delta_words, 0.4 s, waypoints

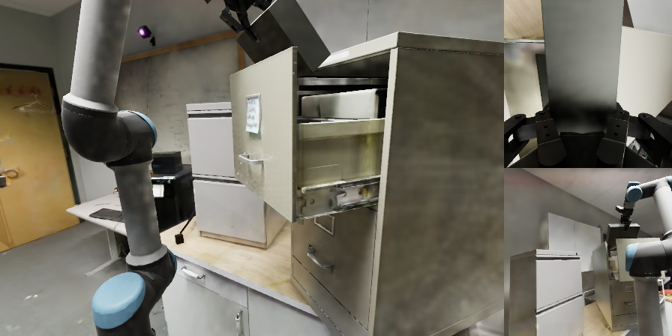R 36 -194 686, 63 74 22, 70 -67 24, 52. Camera 650, -1 23 97, 100 4 0

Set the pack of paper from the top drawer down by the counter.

R left 71 up 4 away 157 tipaway 1 tipright 3 close 40
